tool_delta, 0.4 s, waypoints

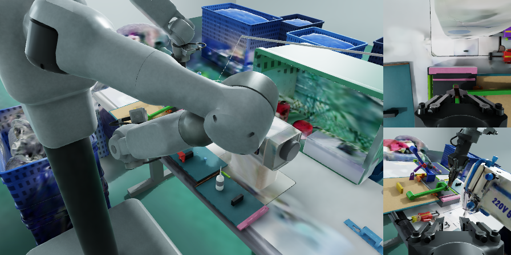R -87 563 828, 19 41 89, 95 -31 -6, 31. L -47 615 1111, 0 100 -1, -80 -1 -60, 9. Camera 711, 0 58 82, 100 0 0

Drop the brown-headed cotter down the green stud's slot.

R500500500500500500501 L500499505500500500497
